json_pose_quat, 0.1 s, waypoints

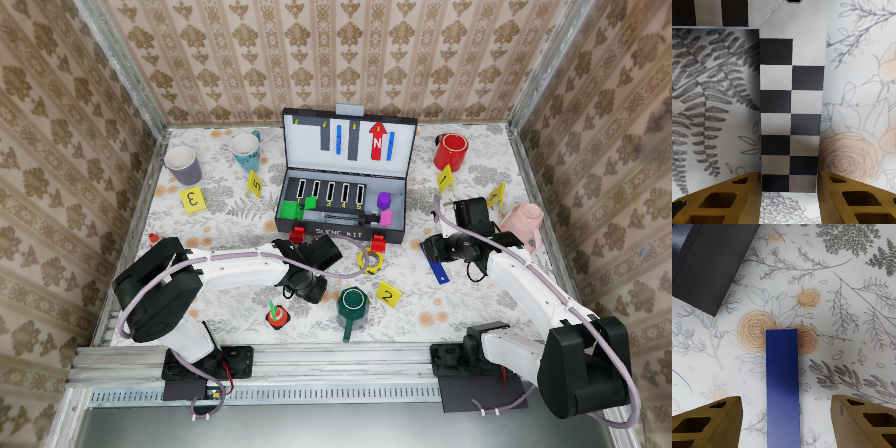R 259 -247 81, 48 15 -86, 30 -95 0, 43. L 168 76 21, 15 -9 -98, -45 -89 1, 25. Camera -159 8 901, 51 0 -86, -1 -100 -1
{"right": {"position": [0.259, -0.247, 0.081], "rotation": [0.038, -0.954, -0.148, -0.258], "gripper": 0.043}, "left": {"position": [0.168, 0.076, 0.021], "rotation": [0.027, 0.970, -0.228, 0.086], "gripper": 0.025}}

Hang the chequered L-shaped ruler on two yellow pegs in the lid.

{"right": {"rotation": [0.037, -0.953, -0.152, -0.259], "gripper": 0.044}, "left": {"position": [0.149, 0.093, 0.082], "rotation": [0.026, 0.972, -0.221, 0.083], "gripper": 0.015}}
